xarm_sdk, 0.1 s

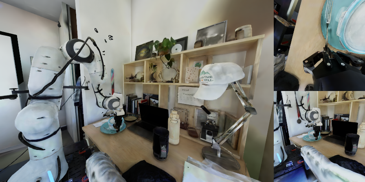R 428 103 56, -3 0 -100, 83 56 -2, 13. Camera 89 -570 505, 64 76 -12, 77 -64 0
arm.set_servo_cartesian([427.9, 103.0, 56.3, -178.8, -1.1, 123.8])
arm.set_gripper_position(122)

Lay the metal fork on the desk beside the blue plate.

arm.set_servo_cartesian([381.7, 120.9, 61.0, -180.0, -0.5, 116.2])
arm.set_gripper_position(1)
